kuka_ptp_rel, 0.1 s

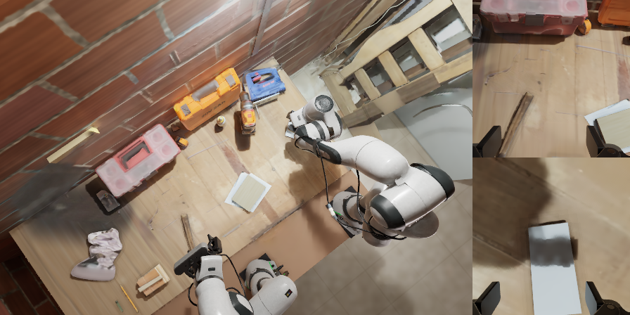R joints 38 7 -43 -142 12 148 -132, 474 -325 76, 1 4 -100, 89 45 2, 90. L joints 4 -64 8 -160 2 123 7, 343 337 374, 47 -2 -88, 1 -100 3, 89. Camera 449 85 1373, 6 -5 -100, -61 -79 0

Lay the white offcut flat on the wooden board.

R: PTP_REL {A1 -0.08, A2 0.37, A3 0.19, A4 0.13, A5 -0.19, A6 0.24, A7 -0.22}
